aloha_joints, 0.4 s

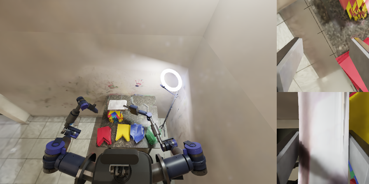R joints 125 -95 -90 -51 84 50 -2, 604 80 202, 36 93 -10, -1 -10 -99, 41. L joints 44 63 -69 -105 -46 122 -21, 511 391 257, 18 -10 -98, -49 -87 0, 46. Camera -96 -66 1356, 63 -1 -78, 1 -100 2
[0.770, 1.101, -1.204, -1.836, -0.811, 2.129, -0.363, 0.51, 2.188, -1.649, -1.569, -0.897, 1.472, 0.880, -0.031, 0.46]

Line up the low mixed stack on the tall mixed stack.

[0.775, 1.105, -1.203, -1.842, -0.809, 2.120, -0.361, 0.51, 2.208, -1.674, -1.571, -0.838, 1.482, 0.860, -0.080, 0.00]
